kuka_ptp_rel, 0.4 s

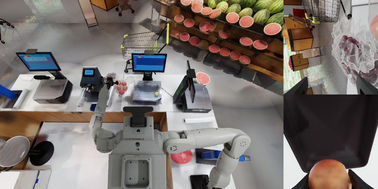R joints 40 -100 95 110 -88 30 -12, -338 -575 134, -24 -4 -97, -5 -100 6, 43. L joints 25 32 -18 -74 -53 1 29, 804 365 218, 88 -9 -46, -46 2 -89, 59. Camera -111 -24 1471, 48 1 -88, 0 -100 -1

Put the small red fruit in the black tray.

R: PTP_REL {A1 -0.40, A2 3.49, A3 -0.66, A4 -3.80, A5 -0.72, A6 -1.05, A7 0.27}
R: GRIP(31.9)
L: GRIP(59.5)
